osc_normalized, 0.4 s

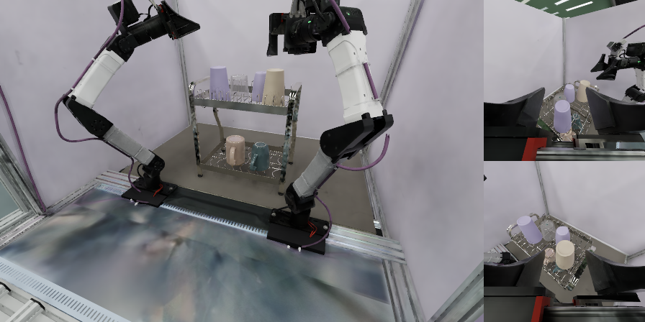R 190 -163 532, 79 60 -14, 60 -80 2, 92. L 173 140 601, 57 -74 35, -79 -61 0, 91. Camera -578 -304 584, 81 29 -51, 34 -94 0

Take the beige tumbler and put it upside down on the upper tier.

[0.003, -0.006, 0.003, 0.002, -0.001, -0.009, -1.00, 0.000, 0.000, 0.000, 0.000, 0.000, 0.000, -1.00]
